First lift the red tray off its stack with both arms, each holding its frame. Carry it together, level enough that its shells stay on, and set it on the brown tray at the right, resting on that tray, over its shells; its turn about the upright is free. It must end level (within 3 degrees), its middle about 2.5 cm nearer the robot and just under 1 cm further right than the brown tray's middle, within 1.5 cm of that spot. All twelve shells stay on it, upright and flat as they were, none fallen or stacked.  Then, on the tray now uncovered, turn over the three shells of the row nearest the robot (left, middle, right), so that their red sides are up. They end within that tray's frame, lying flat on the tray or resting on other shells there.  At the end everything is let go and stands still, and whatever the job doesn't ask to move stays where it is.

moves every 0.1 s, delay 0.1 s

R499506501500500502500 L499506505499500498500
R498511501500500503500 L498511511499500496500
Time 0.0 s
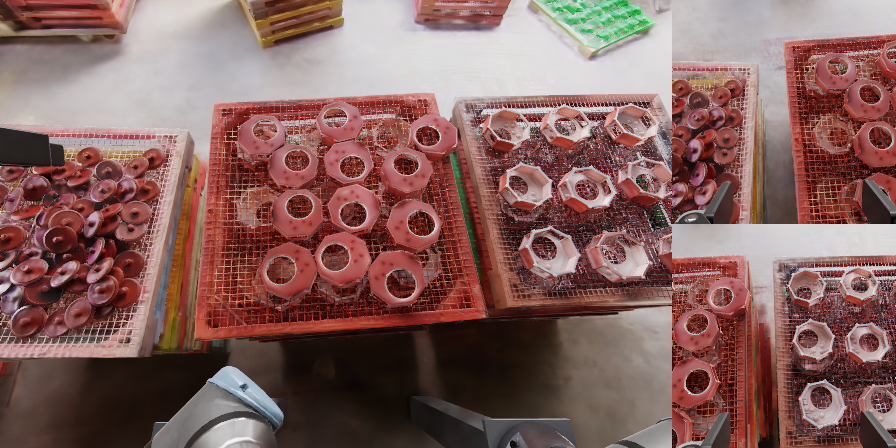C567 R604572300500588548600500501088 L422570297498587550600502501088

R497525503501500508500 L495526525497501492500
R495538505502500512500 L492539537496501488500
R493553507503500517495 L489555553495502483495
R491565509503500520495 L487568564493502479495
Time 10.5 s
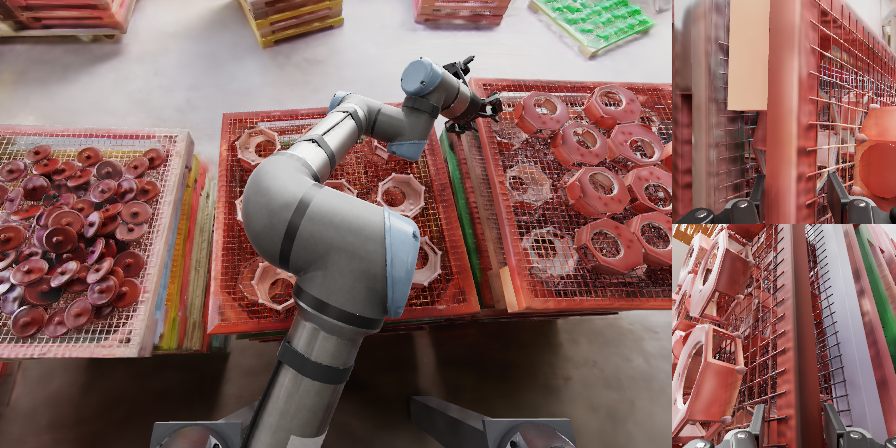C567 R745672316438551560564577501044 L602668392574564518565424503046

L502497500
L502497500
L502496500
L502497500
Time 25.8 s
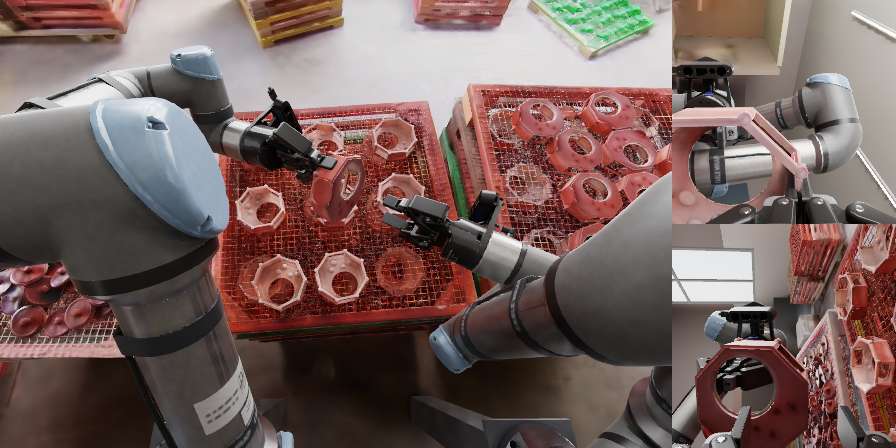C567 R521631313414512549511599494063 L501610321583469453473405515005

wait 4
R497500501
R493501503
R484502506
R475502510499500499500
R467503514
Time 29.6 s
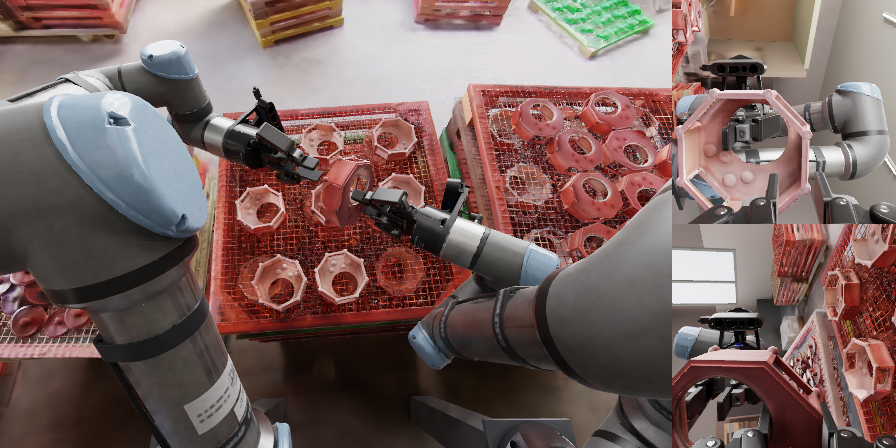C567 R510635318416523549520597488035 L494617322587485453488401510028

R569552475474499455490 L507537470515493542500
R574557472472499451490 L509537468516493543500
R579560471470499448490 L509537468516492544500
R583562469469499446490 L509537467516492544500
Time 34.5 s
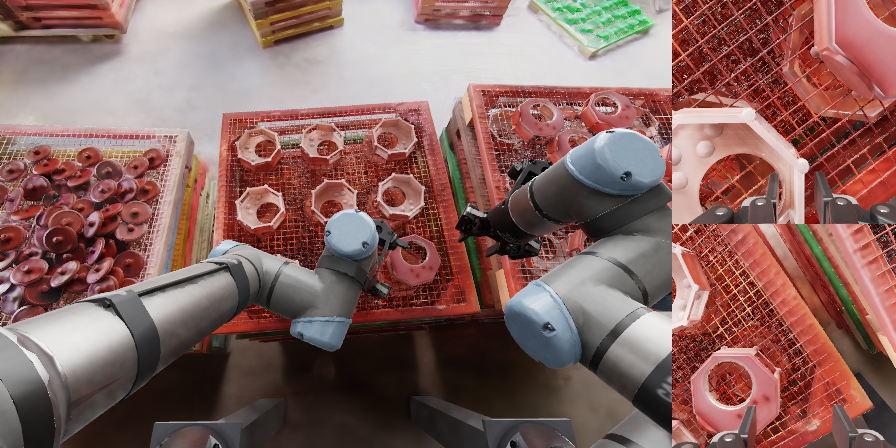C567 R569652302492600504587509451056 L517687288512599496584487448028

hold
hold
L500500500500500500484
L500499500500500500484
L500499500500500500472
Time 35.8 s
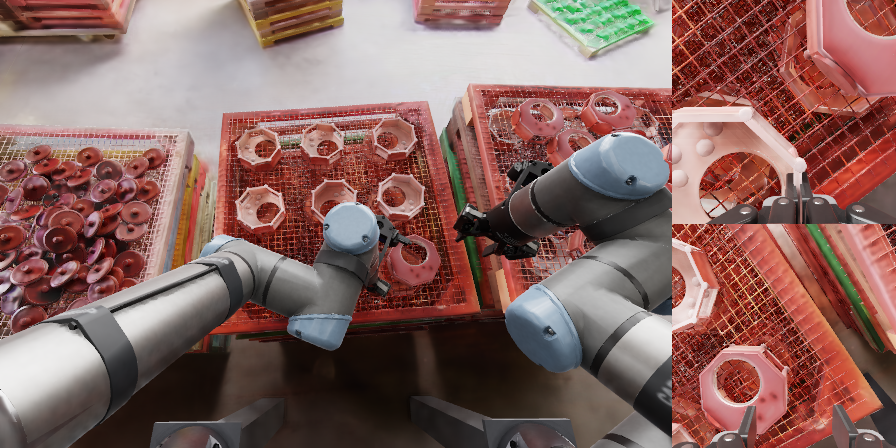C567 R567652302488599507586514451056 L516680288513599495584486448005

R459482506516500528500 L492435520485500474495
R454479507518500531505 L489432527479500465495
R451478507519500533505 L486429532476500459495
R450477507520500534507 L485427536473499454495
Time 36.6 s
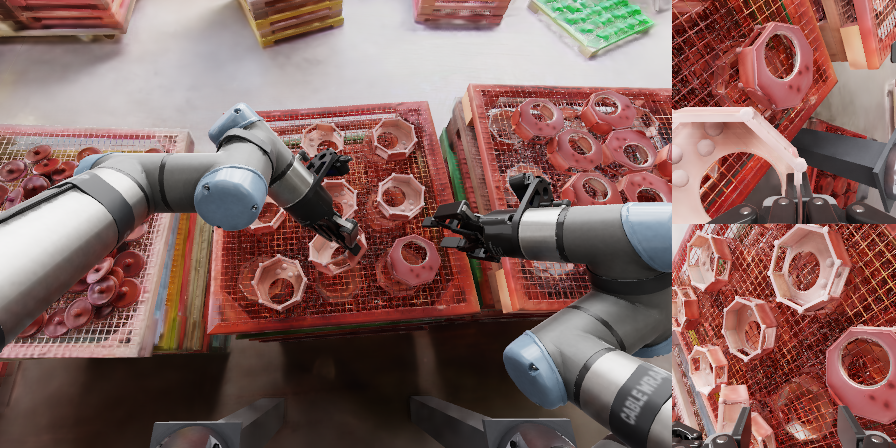C567 R545643306443575533565566463063 L511649300563568463558427464005

R450475505520499535500 L480425543470497449495
R450475504520499535505 L479425544470497449495
R451476504519499535505 L479425545469497449495
R454478503518500533507 L479429543470498452495
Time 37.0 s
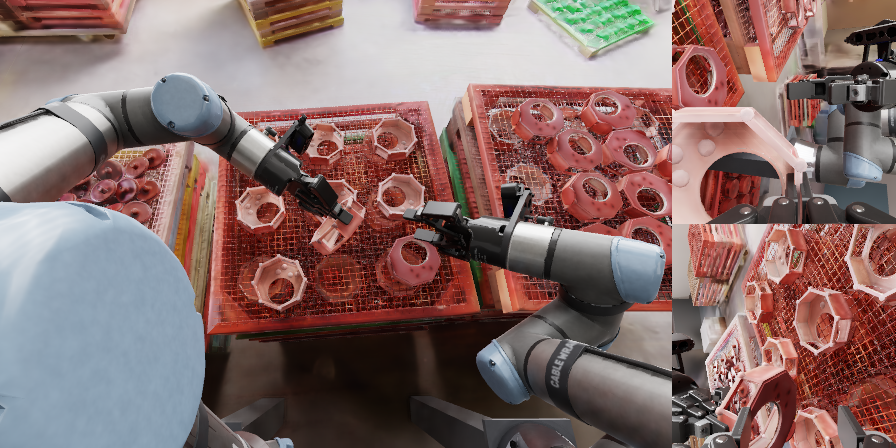C567 R533638308425550543543587476063 L507632308583527451523404485005

R457479503517500531507 L480432542472498454495
R465483502514500525500 L483443536476498462495
R473487501511500520500 L485455530481498470495
R483491501507500513500 L490471521487498480495
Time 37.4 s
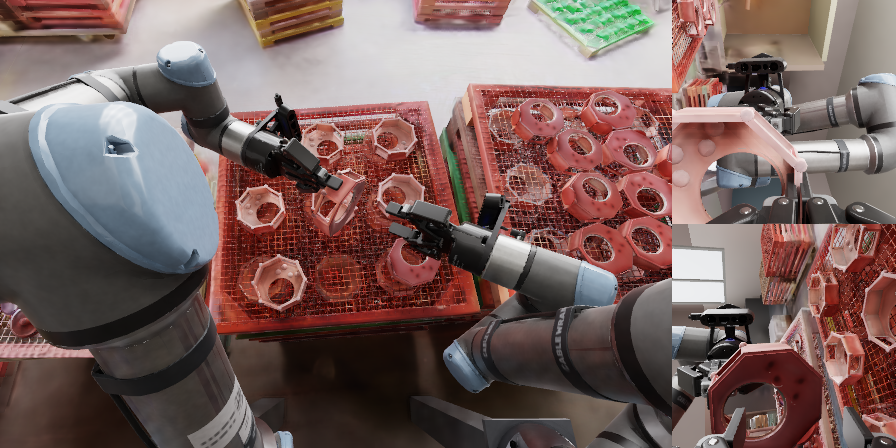C567 R522633309415523548520597489070 L503616317585485450487401507005

R490495501505500508500 L493483514493499488495
R495497501503500504500 L496492508496499494495
R497499501 L498497504498500497495
L499499502
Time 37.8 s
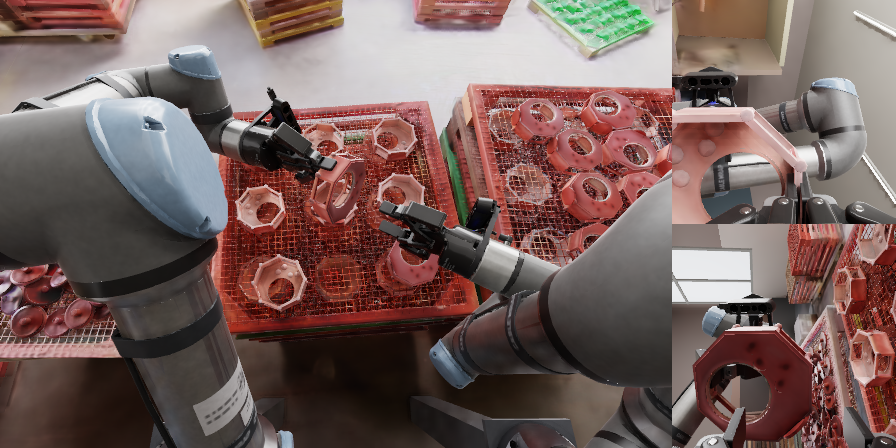C567 R519631309414513549511599493070 L501610321583470453474405515005

hold
hold
hold
hold
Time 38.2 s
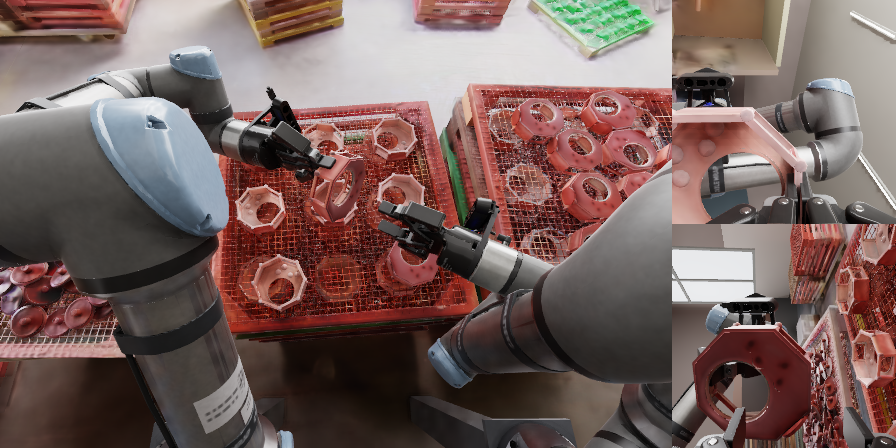C567 R519631310414512549511599494070 L501610321583469453473405516005

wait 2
R497500501
R493500503
R484501506
R476501510500501500500
R468502514
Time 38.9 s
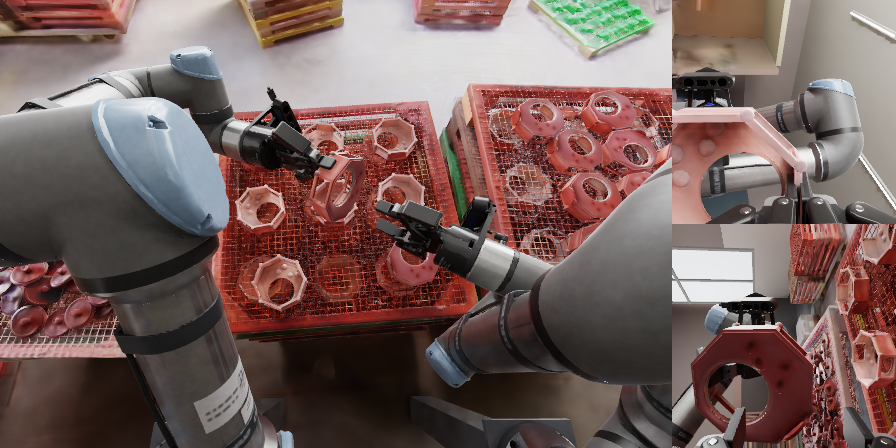C567 R517631310414512549511599494070 L501610321583469453473405516005

R463503517
R463504518
R465505518
R472504515
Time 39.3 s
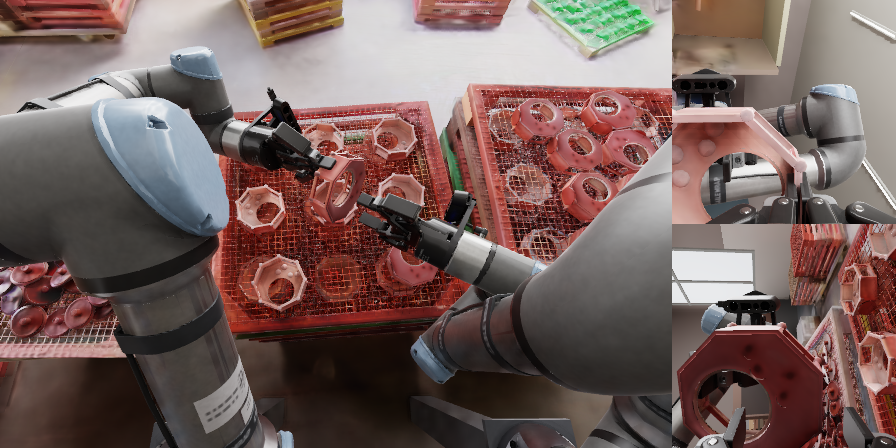C567 R509632314414512550511599494070 L501610321583469453473405516005

R478503512
R486502508
R492502504
R496501502
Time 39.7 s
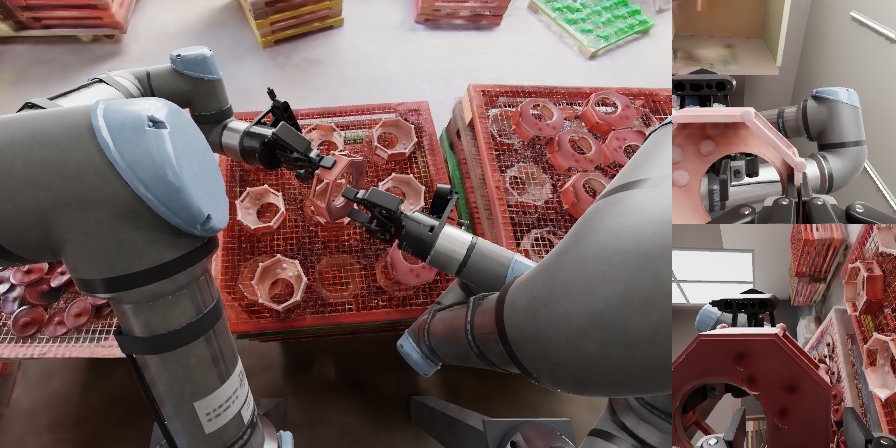C567 R503633317414512550511599494070 L501610321583469453473405516005

R498501501
hold
hold
hold
R500500500500501500482
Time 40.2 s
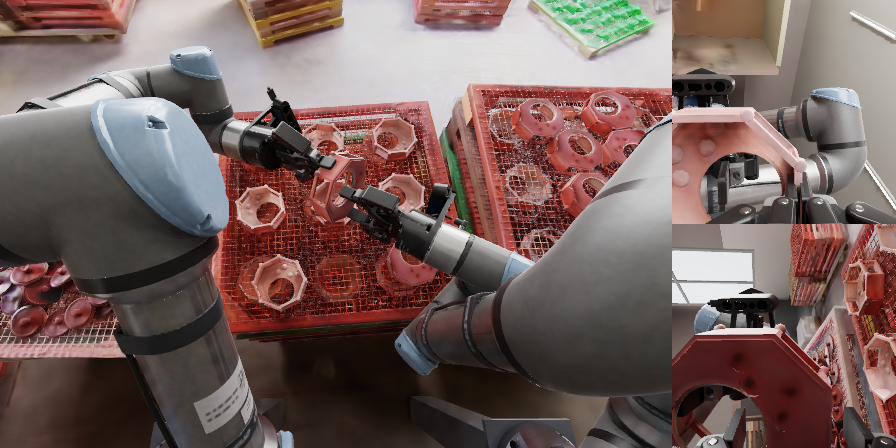C567 R502633318414512550511599494070 L501610321583469453473405516005

R500500500500501500482
R500500500500501500460
R500500499500501500460
R500500499500500500460 L500500500500500500514
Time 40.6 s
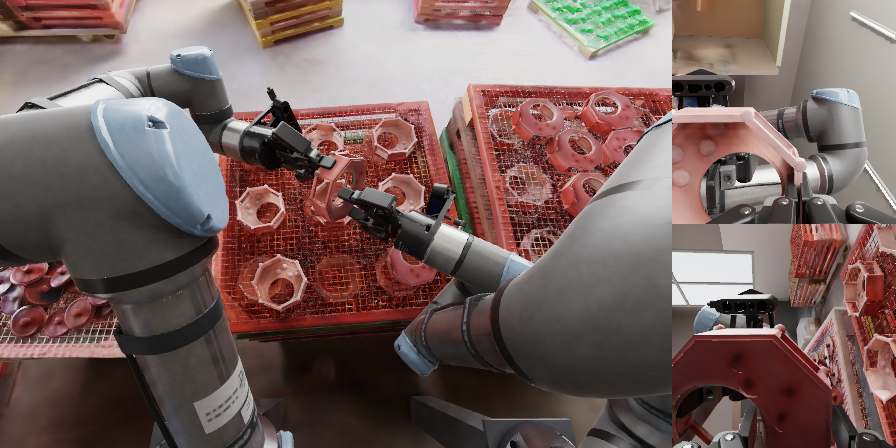C567 R502633318415512551511599494054 L501610321583469453473405516005

R500500499500500500460 L500500500500500500509
R501499500500500500460 L496502502500500500523
R501499500500500500460 L493503503500500500523
R502499499500500500460 L485507507501500501516
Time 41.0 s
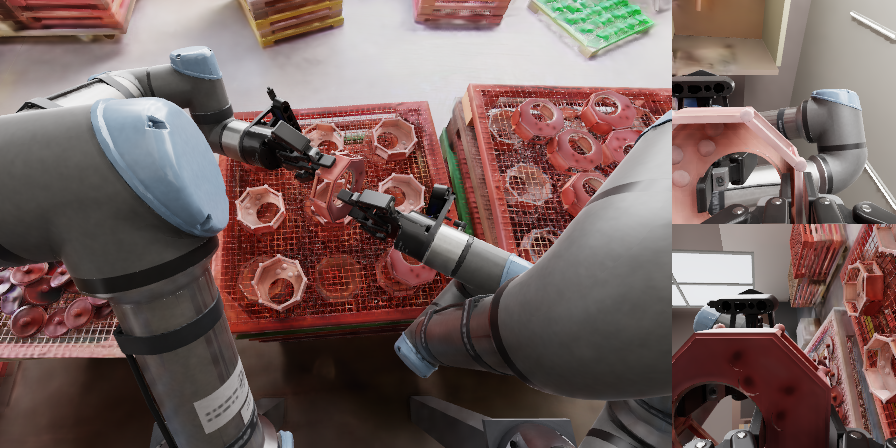C567 R502633317415512551511599494044 L501610321583469453473405516014

R504499498 L478510511501500501513
R508501495499500498490 L472516509502499507500
R511503492498500496490 L469521506504498511500
R514512487493500488490 L470527495507497521500
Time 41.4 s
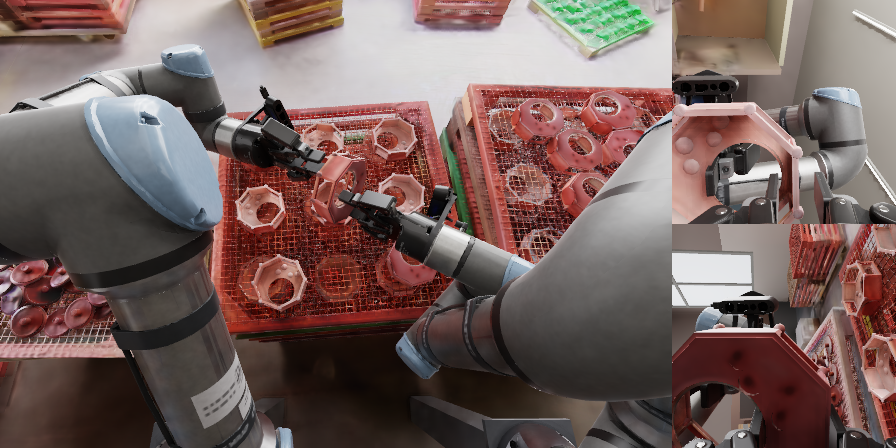C567 R503633317415513551511599493044 L496612323583471453475404515028

R516521482489499481490 L472530485510496528500
R516534478483499470490 L475533476512495535500
R515545473478499462490 L477535471514494539500
R514554470474499455490 L479537467515493542500
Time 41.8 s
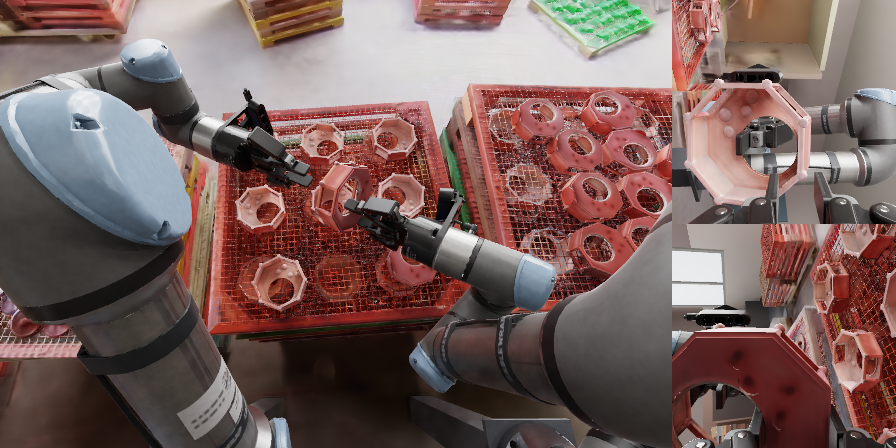C567 R506637313418529549525596485044 L489619320588492453495400507028

R514560467472499451490 L479537465515493544500
R515562466470499448490 L479538465516493545500
R516564464469499446490 L479538465516493545500
R516564464469499445490 L478538465516492545500
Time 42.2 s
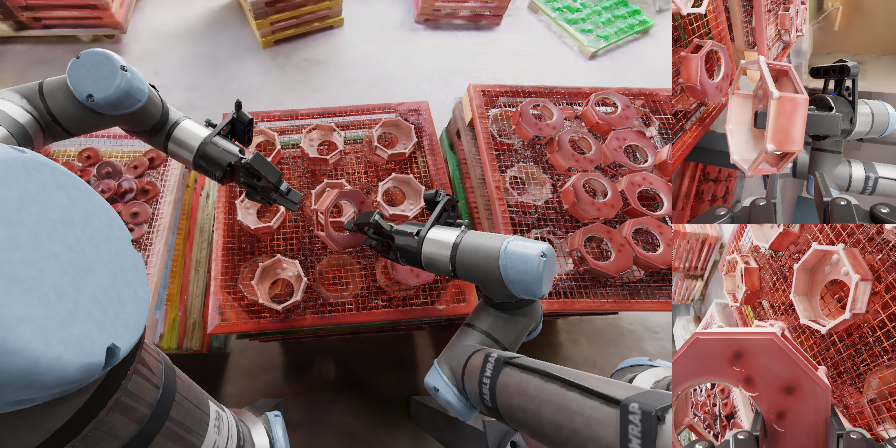C567 R509651307435566538557575467044 L485628312586530459530405495028

R517564463468499444490 L478538465516492545500
R516563466471499449490 L477538464516492545500
R515561469474499454490 L477537464516493545500
R513558476480499465490 L478537464517493545500
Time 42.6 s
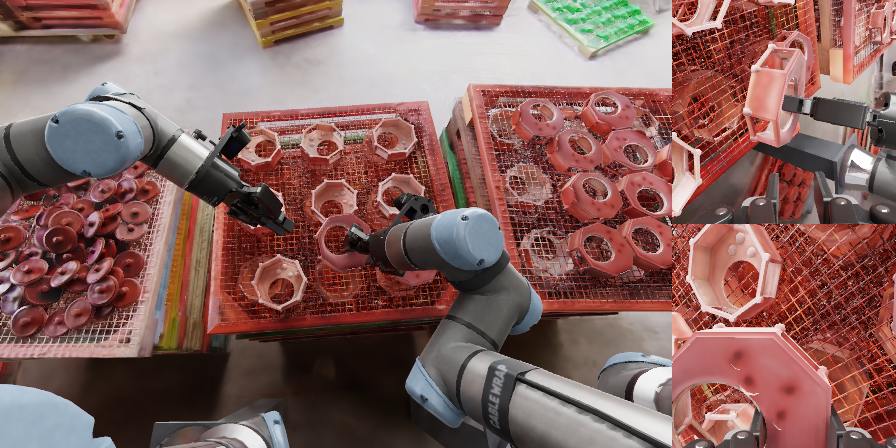C567 R511664301462590522578544455044 L480636304573561468560421486028

R509554483486499476490 L477536464517493545500
R506548490492499486490 L477536464517493544500
R503544495496500493490 L476536464517493544500
R501535498498500496490 L478533467516494541500
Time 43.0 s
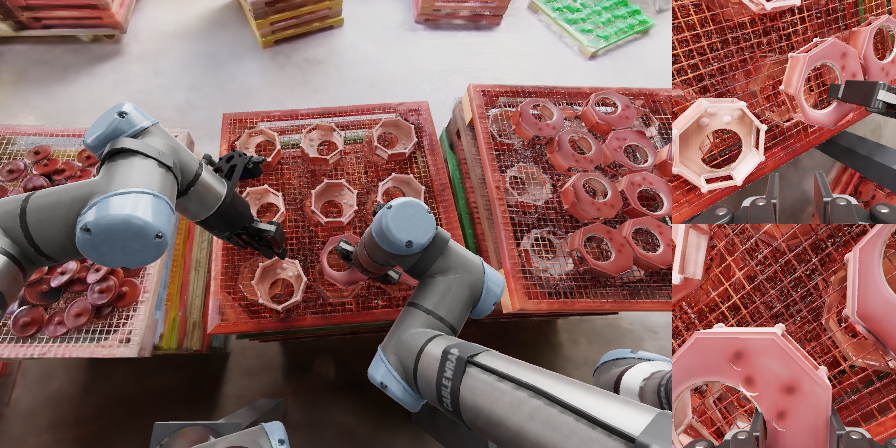C567 R514679295490599506586512451044 L474646294541589483588456481028

R500527499 L479530469515494538500
R500518499 L483523475512495531500
R500511500 L487518480509496524500
R500506500 L492511487506497516500
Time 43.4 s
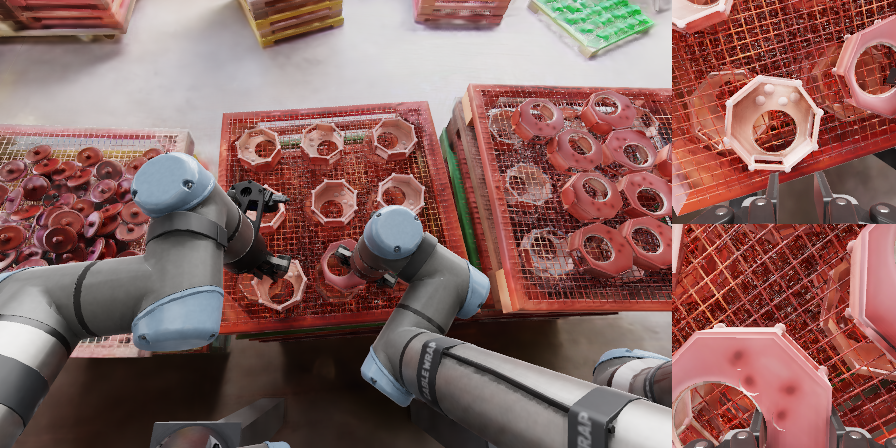C567 R514686295492600505586509451044 L469654286511599495598488482028

R500504500 L495507492504498510500
R500502500 L498504496502499505500
L499502498
L500501499
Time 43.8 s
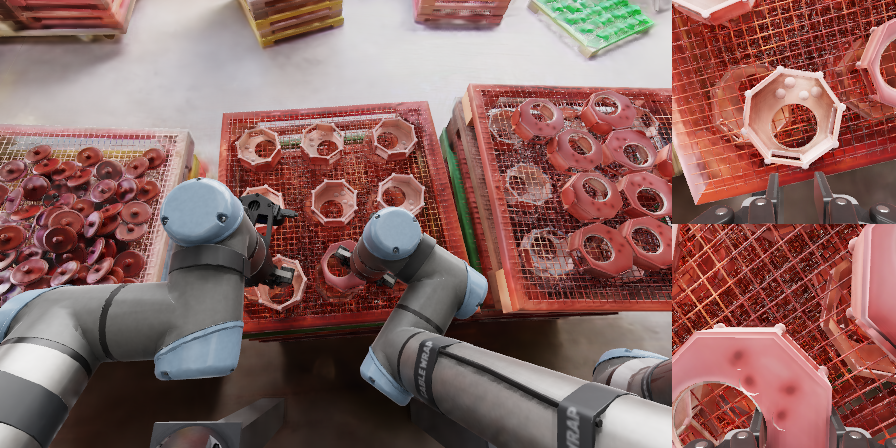C567 R514687295492600505586509451044 L467656284501600500599499483028

hold
hold
hold
hold
R500499500500500501517 L501504499500505499500
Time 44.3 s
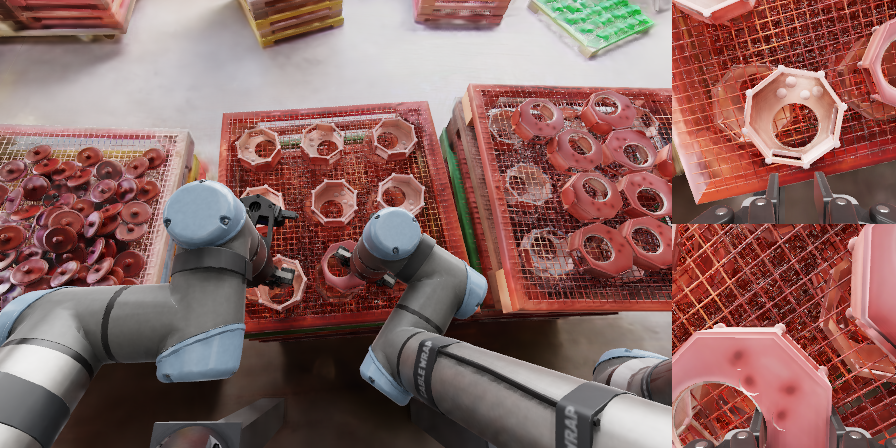C567 R514687295492600504586509451044 L467656284500600500599500484028

R500499500500500501517 L503507498500509499500
R500496500500500501517 L506516497500521497500
R501493499500500500517 L508525495500531495500
R502484499500500500514 L512535493500543493500
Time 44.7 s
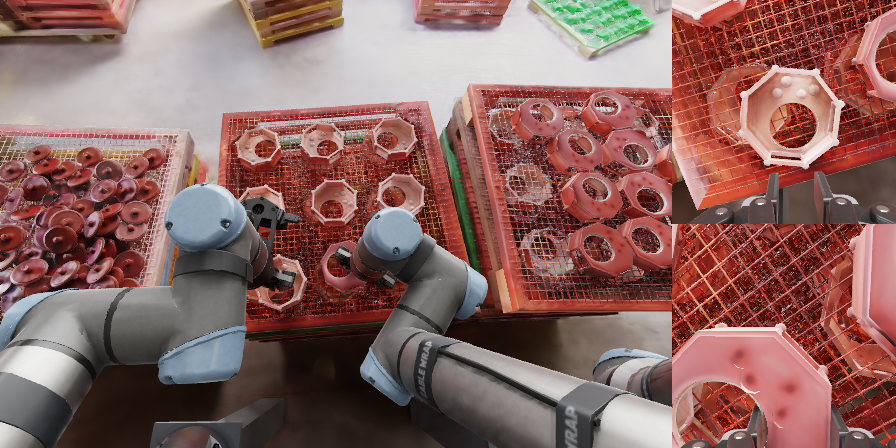C567 R514687295492600505587509451054 L468657283501600500597499476028

R503476499 L514542492500553492500
R508464499 L515547491500557491500
R512453500 L516550491501558491500
R520442501 L515551491501551492500
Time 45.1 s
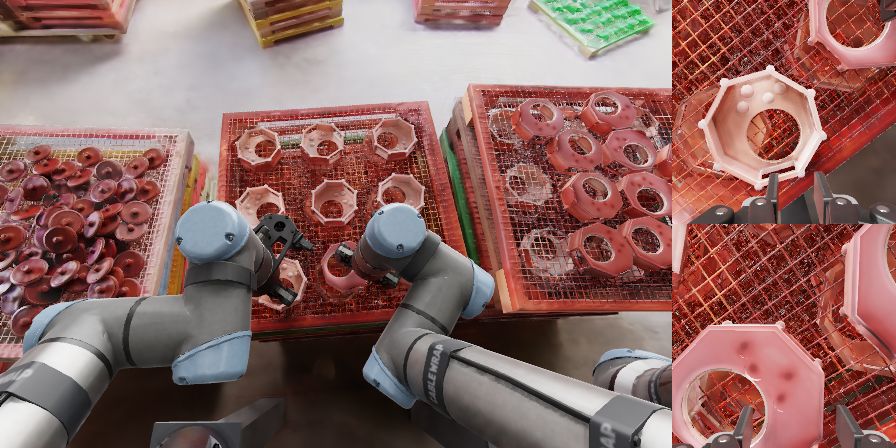C567 R515682295492600504587509451061 L471667282507600498580493440028

R526435501 L513551492501543493500
R529434501 L510546494500530495500
R531435501 L508542495500519497500
R527446501 L506533496500511498500
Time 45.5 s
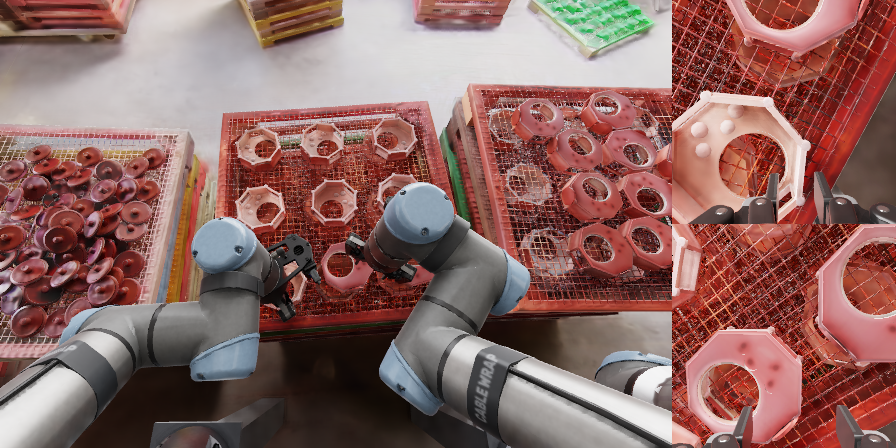C567 R520667295492600504587509451061 L474679280511599495552490415028

R522457501 L505526497500505499500
R515471501 L503517498
R509482500 L502511499
R505490500 L501506500
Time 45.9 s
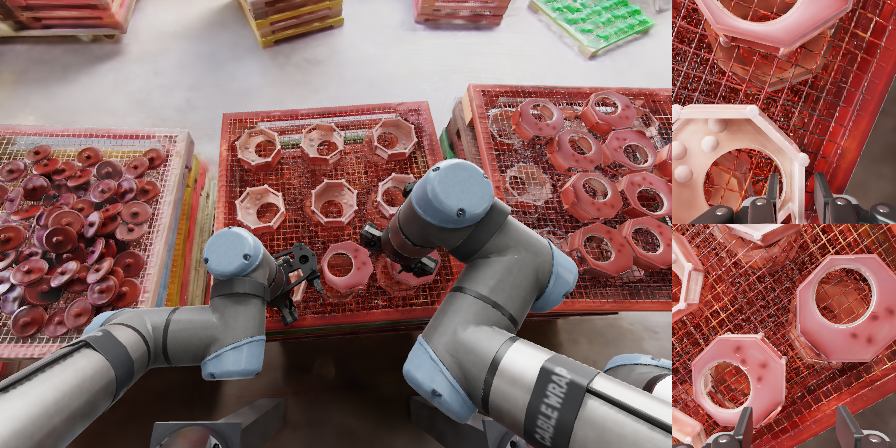C567 R526656295492600504587509451061 L475685279512599495546490412028

R502495500 L501503500
R501497500
hold
hold
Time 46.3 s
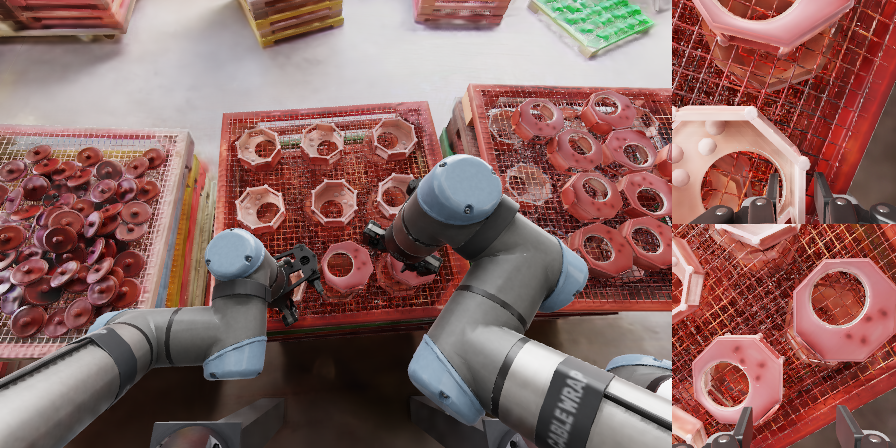C567 R527655295492600504587509451061 L476686279512599495546490412028

hold
hold
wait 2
L499500500500500500484
L499500500500500500484
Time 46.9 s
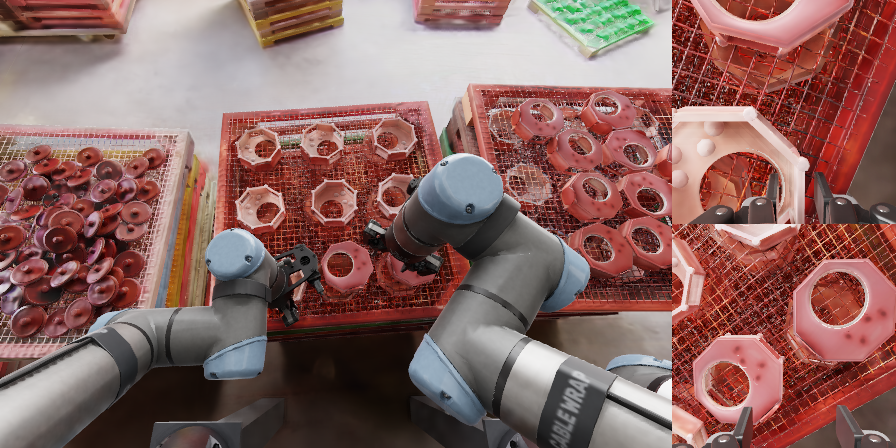C567 R527654295492600504587509451061 L476686279512599494546489412028

L499499500500500500472
L500499500500500500472
L500495500500500500483
L500490501500500500488
